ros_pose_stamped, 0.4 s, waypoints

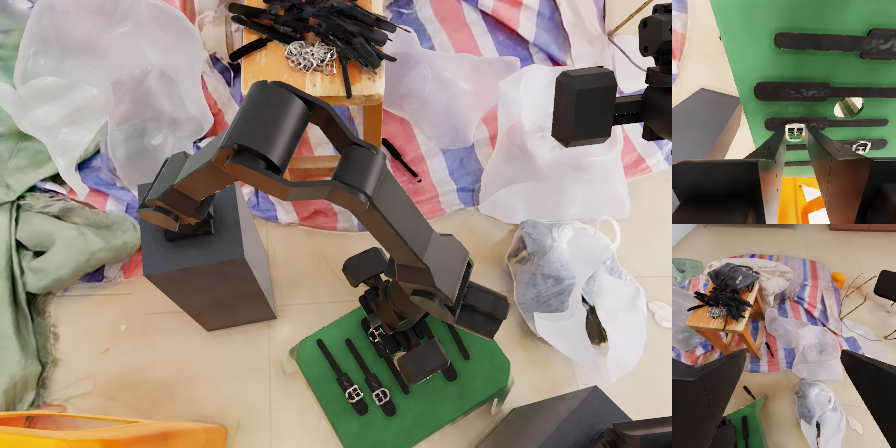R 277 -91 282, 59 48 -65, 63 -78 0, 86. L 22 7 -84, -21 13 -97, -49 -87 -1, 16. Camera -145 -42 742, 31 21 -93, 53 -85 -2
right_pose: {position: {x: 0.2770, y: -0.0906, z: 0.2823}, orientation: {x: -0.855, y: -0.304, z: -0.395, w: 0.141}}
right_gripper: {position: 0.0860}
left_pose: {position: {x: 0.0224, y: 0.0067, z: -0.0844}, orientation: {x: -0.961, y: 0.249, z: 0.119, w: 0.034}}
left_gripper: {position: 0.0163}

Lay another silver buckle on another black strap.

right_pose: {position: {x: 0.2767, y: -0.0913, z: 0.2821}, orientation: {x: -0.856, y: -0.301, z: -0.396, w: 0.140}}
left_pose: {position: {x: 0.0196, y: 0.0073, z: -0.0944}, orientation: {x: -0.960, y: 0.250, z: 0.120, w: 0.035}}
left_gripper: {position: 0.0145}
